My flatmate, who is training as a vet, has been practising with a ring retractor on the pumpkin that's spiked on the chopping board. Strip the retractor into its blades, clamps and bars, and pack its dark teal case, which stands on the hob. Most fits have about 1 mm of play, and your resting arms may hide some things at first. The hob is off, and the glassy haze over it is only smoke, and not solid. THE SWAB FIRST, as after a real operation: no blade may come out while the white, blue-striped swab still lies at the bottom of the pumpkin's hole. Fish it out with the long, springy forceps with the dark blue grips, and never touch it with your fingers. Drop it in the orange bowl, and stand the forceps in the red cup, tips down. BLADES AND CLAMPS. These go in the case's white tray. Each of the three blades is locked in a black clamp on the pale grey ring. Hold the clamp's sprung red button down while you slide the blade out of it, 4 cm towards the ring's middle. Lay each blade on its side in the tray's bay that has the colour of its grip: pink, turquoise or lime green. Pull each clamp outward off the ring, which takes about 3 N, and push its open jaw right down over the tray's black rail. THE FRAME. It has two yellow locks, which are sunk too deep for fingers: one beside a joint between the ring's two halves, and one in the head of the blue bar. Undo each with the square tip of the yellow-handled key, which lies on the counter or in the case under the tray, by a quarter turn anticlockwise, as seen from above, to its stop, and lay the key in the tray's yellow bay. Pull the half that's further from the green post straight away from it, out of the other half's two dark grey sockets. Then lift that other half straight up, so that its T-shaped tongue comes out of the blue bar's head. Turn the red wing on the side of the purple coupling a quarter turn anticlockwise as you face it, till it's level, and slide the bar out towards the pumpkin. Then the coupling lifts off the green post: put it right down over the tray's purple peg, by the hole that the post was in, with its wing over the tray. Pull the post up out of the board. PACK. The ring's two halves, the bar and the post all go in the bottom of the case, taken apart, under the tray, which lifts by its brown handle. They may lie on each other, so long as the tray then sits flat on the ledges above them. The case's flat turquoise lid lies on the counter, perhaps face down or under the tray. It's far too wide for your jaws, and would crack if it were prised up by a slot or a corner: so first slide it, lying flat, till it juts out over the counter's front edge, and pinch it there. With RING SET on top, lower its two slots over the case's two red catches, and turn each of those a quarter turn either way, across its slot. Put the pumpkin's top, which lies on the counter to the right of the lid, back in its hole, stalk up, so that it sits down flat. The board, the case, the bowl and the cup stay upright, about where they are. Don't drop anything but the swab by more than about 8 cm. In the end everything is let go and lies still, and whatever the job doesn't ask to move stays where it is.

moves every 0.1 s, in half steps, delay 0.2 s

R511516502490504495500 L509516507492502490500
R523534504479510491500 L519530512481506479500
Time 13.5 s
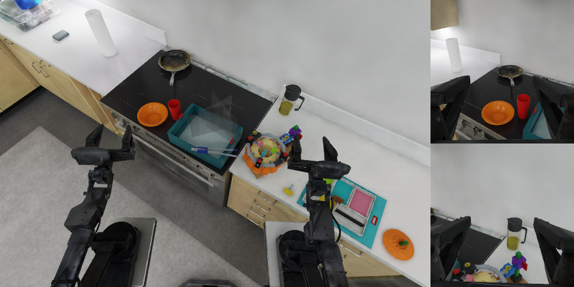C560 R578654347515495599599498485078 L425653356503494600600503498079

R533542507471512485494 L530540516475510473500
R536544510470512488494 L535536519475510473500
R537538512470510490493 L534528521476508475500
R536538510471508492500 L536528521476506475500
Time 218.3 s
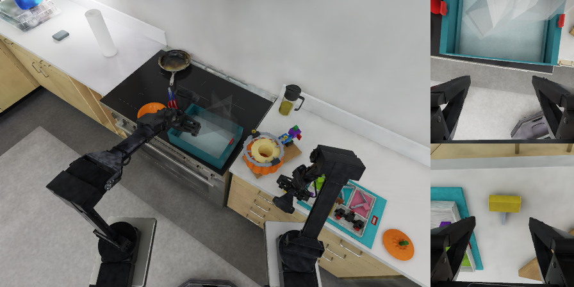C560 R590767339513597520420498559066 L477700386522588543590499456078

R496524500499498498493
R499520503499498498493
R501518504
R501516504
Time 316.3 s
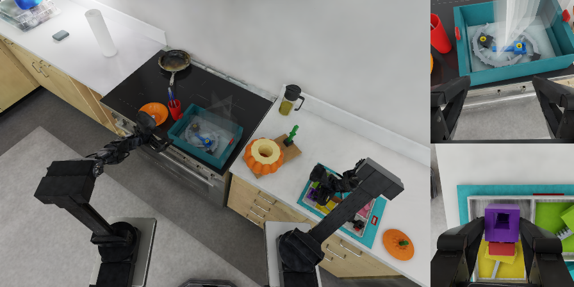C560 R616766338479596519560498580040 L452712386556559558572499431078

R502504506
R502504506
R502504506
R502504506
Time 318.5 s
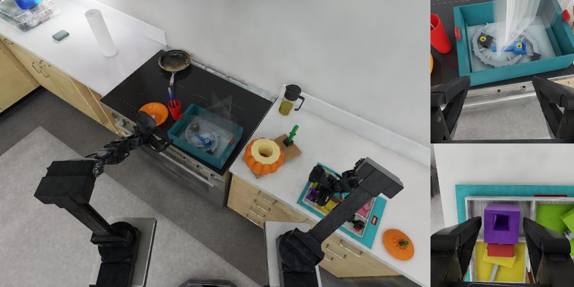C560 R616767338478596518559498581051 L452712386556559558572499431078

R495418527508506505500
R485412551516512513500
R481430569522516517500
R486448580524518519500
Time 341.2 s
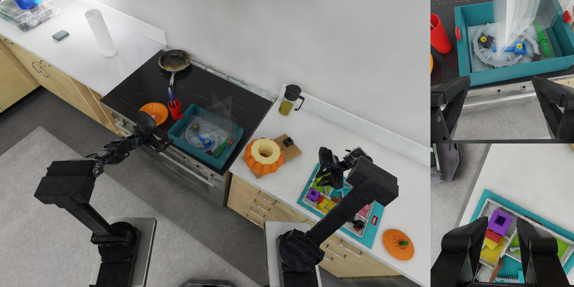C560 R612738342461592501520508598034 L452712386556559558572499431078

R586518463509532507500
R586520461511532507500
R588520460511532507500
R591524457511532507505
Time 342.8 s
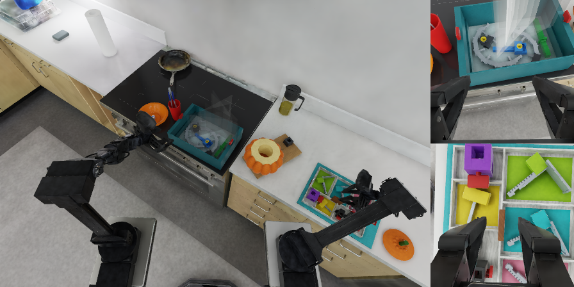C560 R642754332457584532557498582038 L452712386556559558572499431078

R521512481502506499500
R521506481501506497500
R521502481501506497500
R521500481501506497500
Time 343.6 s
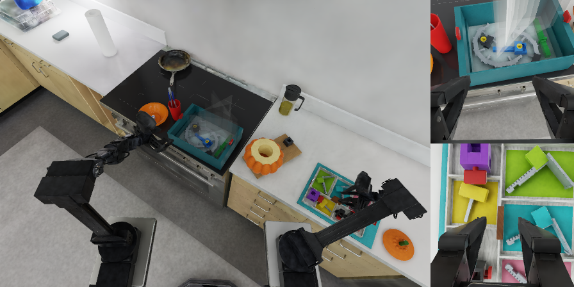C560 R643757332457584533557498582038 L452712386556559558572499431078

R504498499
hold
hold
hold
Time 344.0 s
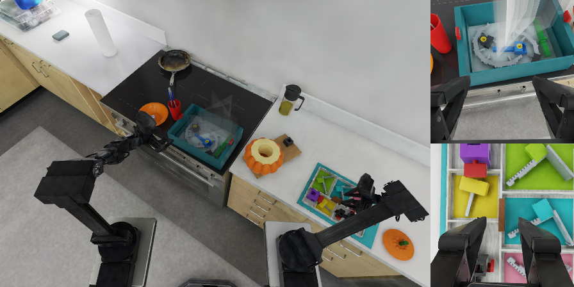C560 R645757330458584534559497581038 L452712386556559558572499431078

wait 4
R497514503500500500487
R493526505500500500487
R489532504500500500492
R489528506
R489524504
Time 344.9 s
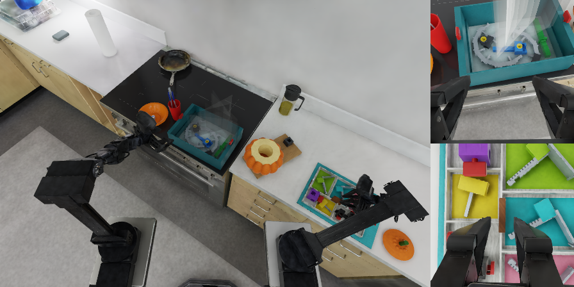C560 R645760330458584534560497580027 L452712386556559558572499431078

R487522505
R486520508
R486518508
R485518506
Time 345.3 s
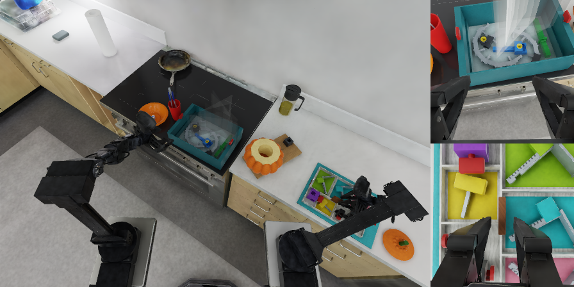C560 R644763330459584535560496580027 L452712386556559558572499431078

R487514505
R489508504
R489504504
R491504504
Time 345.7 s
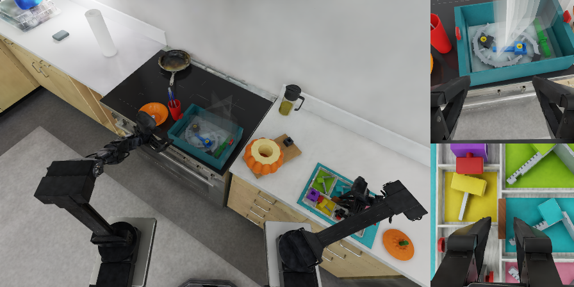C560 R644766330459584535560496580027 L452712386556559558572499431078

R491504504
R490504502
R494502500
R495502498
R495502498
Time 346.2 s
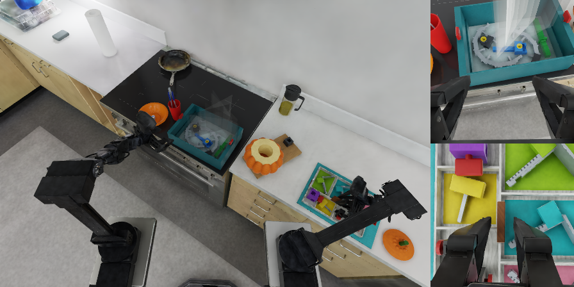C560 R643766331459584535560496580027 L452712386556559558572499431078

R497500499
hold
hold
R498500501498500501473
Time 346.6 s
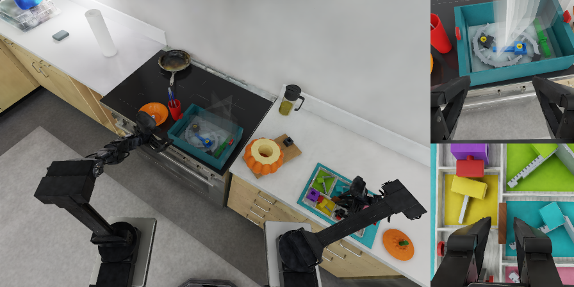C560 R643766331458584534560497580027 L452712386556559558572499431078

R498500501498500501473
R498500501500498500486
R500500500500500500491
R500500500500500500491
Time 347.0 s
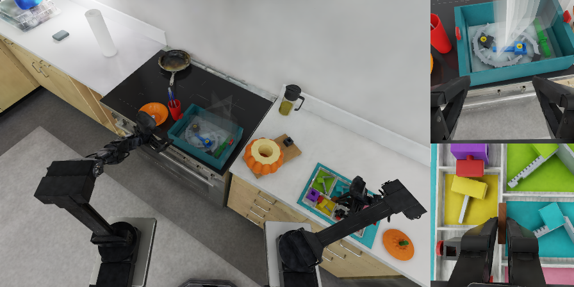C560 R643766331458584534559497581009 L452712386556559558572499431078

R500500500500500500491
R500482500
R500466500
R501428502
R506396504
R513376506
R512372504
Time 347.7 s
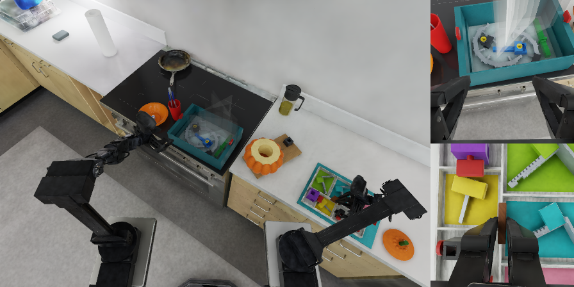C560 R641763330456584533559499581009 L452712386556559558572499431078

R508370505
R506372504
R481386518
R456398530
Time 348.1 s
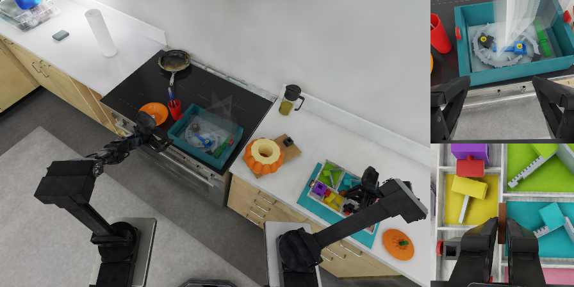C560 R641741331457584533559499581009 L452712386556559558572499431078

R437434541
R429462549
R433482545
R435484544503500497491
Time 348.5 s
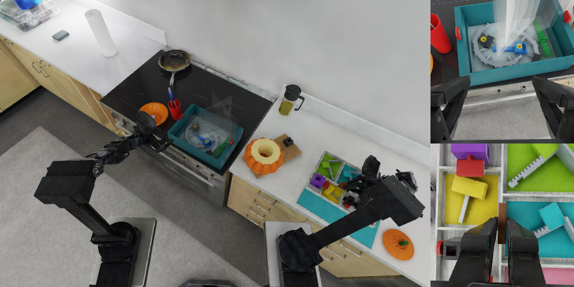C560 R633728335457584532558499581009 L452712386556559558572499431078

R435486544
R436486546
R437486548505502496491
R436488546
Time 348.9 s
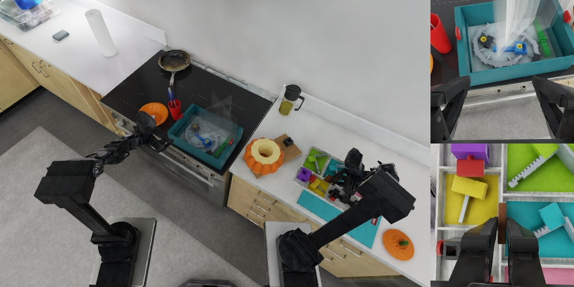C560 R619728342456584531557499582009 L452712386556559558572499431078

R436488546
R434488546
R434490546
R434488546
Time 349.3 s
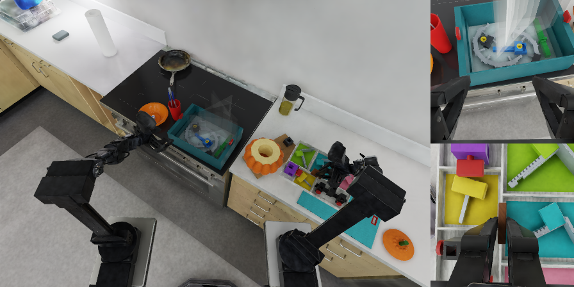C560 R607727349457584531557499582009 L452712386556559558572499431078

R434488546504500499491
R435490548
R435490548
R435488548506502498491
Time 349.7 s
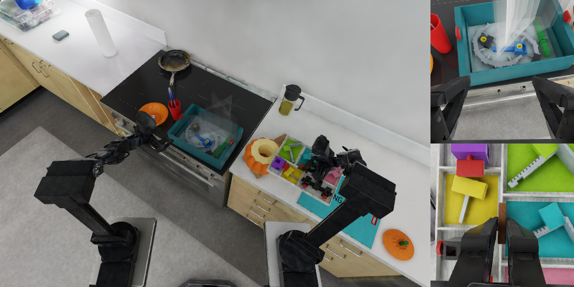C560 R596727355456585531557499582009 L452712386556559558572499431078

R433488549506502498491
R433488549506502498491
R432488547
R433488549
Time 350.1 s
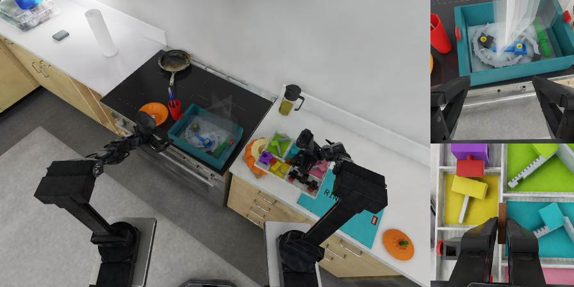C560 R581728363456585530556499583009 L452712386556559558572499431078

R436488550
R435486555506502500491
R437486558506502500491
R437488558506502500491
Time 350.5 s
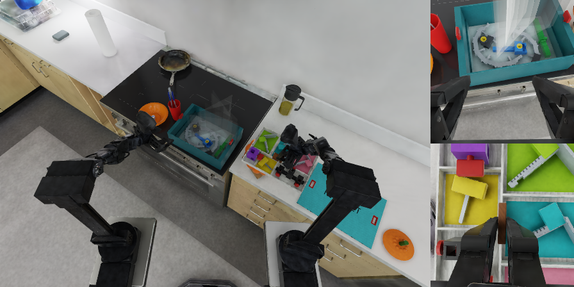C560 R568728368456585530555499583009 L452712386556559558572499431078

R435490559506502500491
R433488560506502500491
R434486562506502500491
R432484562508500499491
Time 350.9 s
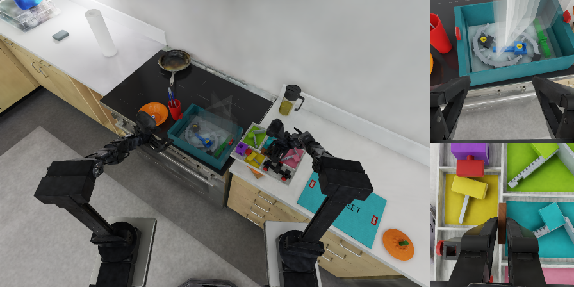C560 R556728375456585530555500583009 L452712386556559558572499431078

R432486562508500499491
R434486562508500499491
R431484560506502500491
R432482562508502499491
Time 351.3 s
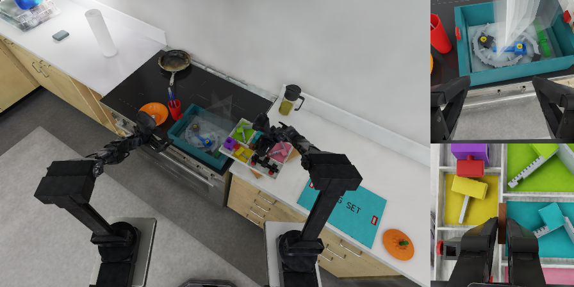C560 R545728381456585529555500583009 L452712386556559558572499431078

R430482563508500499491
R430480563509500501491
R429478566509500501491
R429478566509500501491
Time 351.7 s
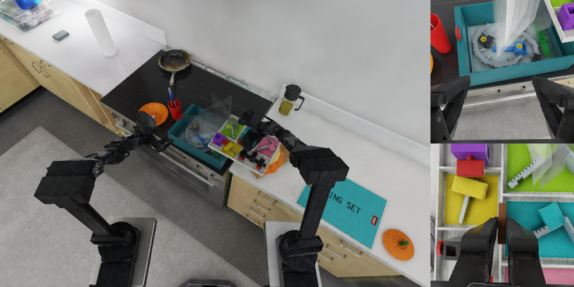C560 R531729388456585528555500584009 L452712386556559558572499431078

R426476564511500500491
R426476564511500500491
R425474563510500503491
R424472563510500503492
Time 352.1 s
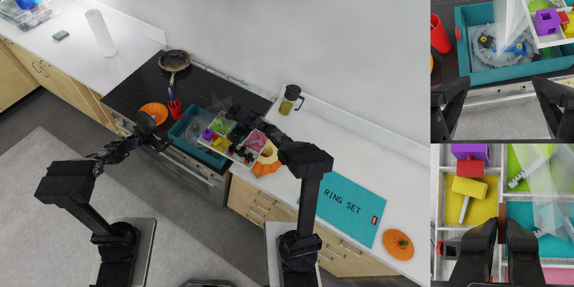C560 R518730395457586528554500584009 L452712386556559558572499431078

R424470563510500503491
R424468563511500502491
R424468563511500502491
R422466564511500502491
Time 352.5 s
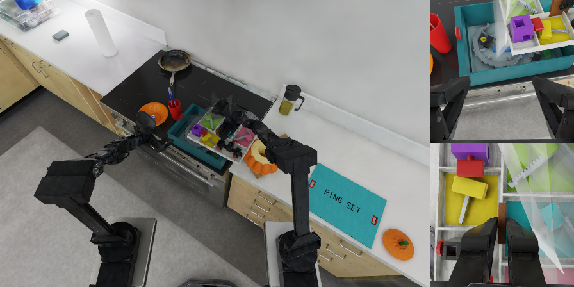C560 R507730401457586527554501584009 L452712386556559558572499431078

R424462565510500505491
R448462548510500505491
R455466545512500504491
R458470548512502504492
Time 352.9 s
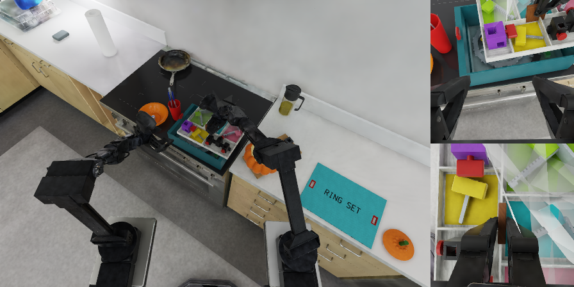C560 R494731409457586526553501585009 L452712386556559558572499431078

R456470549512502504491
R458470542510500505491
R466462534511500507491
R479466529511500507491
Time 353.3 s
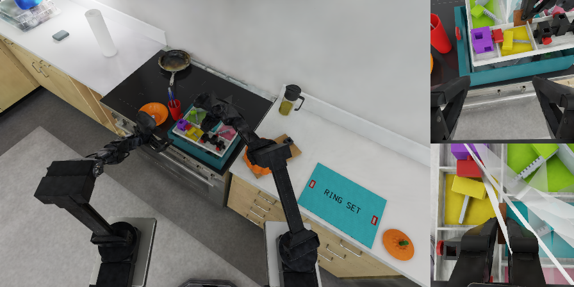C560 R488734413458587526553500585009 L452712386556559558572499431078

R489468528513502506491
R491470527513502506491
R491472527511502507491
R491476523511502507491
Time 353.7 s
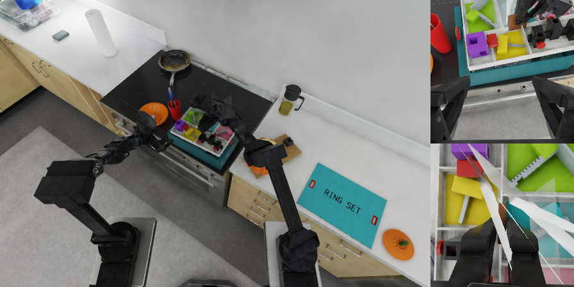C560 R485736414457587526552500585009 L452712386556559558572499431078

R491474523511502507491
R492468524511502507491
R493470520510502505491
R493466520510502505491
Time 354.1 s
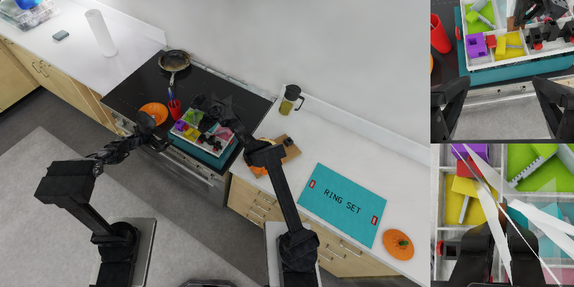C560 R485738414457586527553500585009 L452712386556559558572499431078

R493464520510500505491
R493464520508500505491
R494464517508500505491
R494466519508502503491
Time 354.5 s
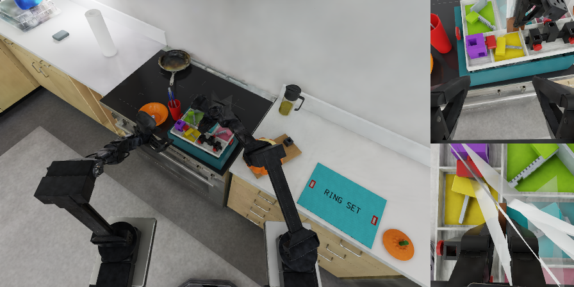C560 R485738414457586527553500585009 L452712386556559558572499431078

R496466519508502503491
R497470514508500503491
R497480510
R498480507
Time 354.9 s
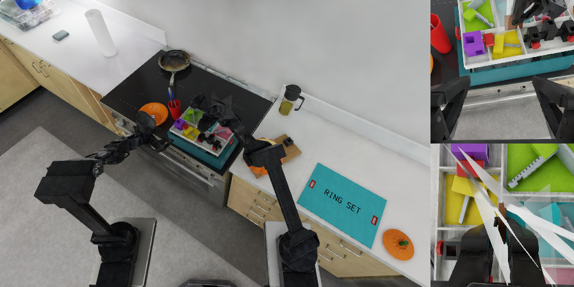C560 R484737415456585529553499585009 L452712386556559558572499431078

R501484504
R501488504
R501494502
hold
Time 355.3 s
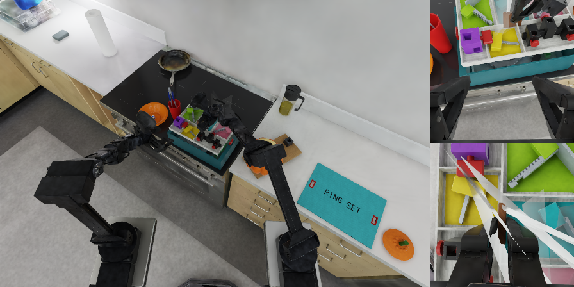C560 R484734416455584530553498585009 L452712386556559558572499431078

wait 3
R502514499
R502522499
R503532497
R503532492
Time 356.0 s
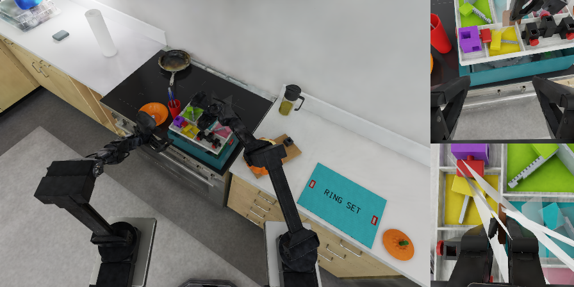C560 R484734417455583532553497585009 L452712386556559558572499431078

R505538490494502496491
R507542489494502496491
R507548489494502496491
R508554488492502497491
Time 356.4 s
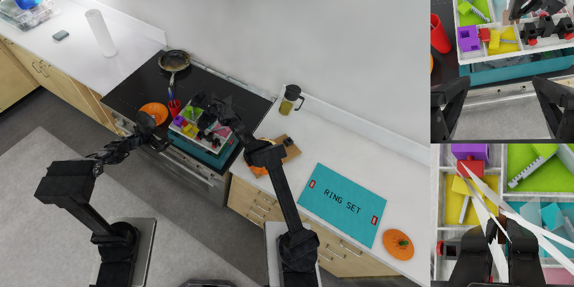C560 R484734417454583533553495585009 L452712386556559558572499431078

R508556488492500497491
R508556486492500497491
R506550487492500497491
R508546486492502497491
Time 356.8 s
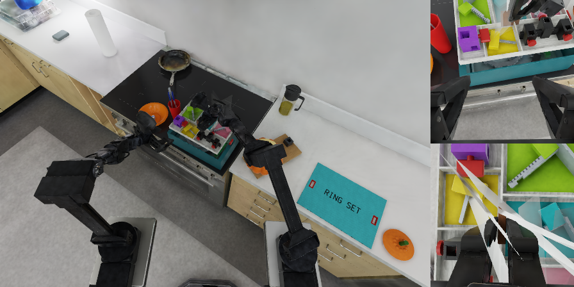C560 R484735418455583533553495584009 L452712386556559558572499431078

R508544486492502497491
R506544487492500497491
R506542487492500497491
R505534490493500498491
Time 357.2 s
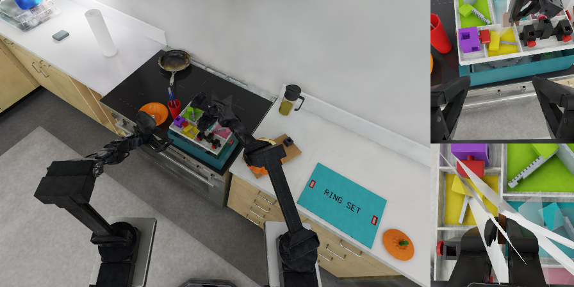C560 R484736418455583533553495584009 L452712386556559558572499431078

R503520492
R500510496
R501504497
hold
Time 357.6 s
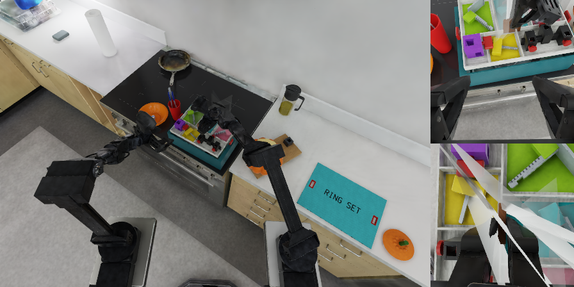C560 R484741416456584531553497584009 L452712386556559558572499431078

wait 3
R502506499
R503508501
R503516503502500499491
R503522503
R503532503
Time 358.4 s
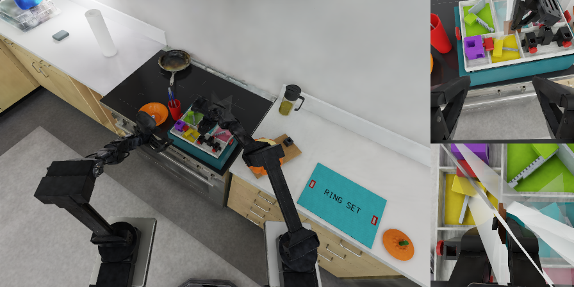C560 R484742416455584530553498585009 L452712386556559558572499431078

R503538501
R501540502
R499534503
R500526504
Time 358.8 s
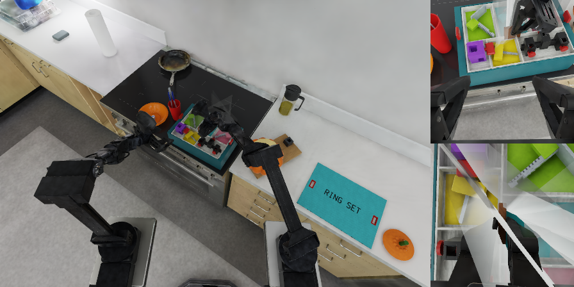C560 R485748416456584530553498585009 L452712386556559558572499431078

R500514506
R500512506
R500512506
R501512508
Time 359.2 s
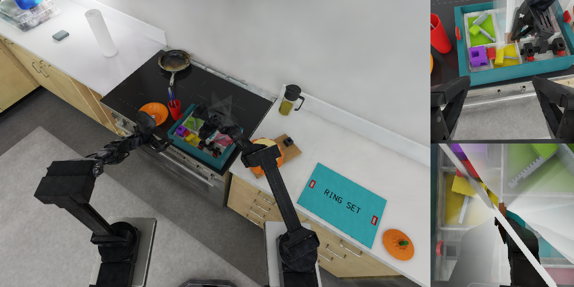C560 R485753415456584530553498585009 L452712386556559558572499431078

R500512506
R500514506
R501510508
R501504508
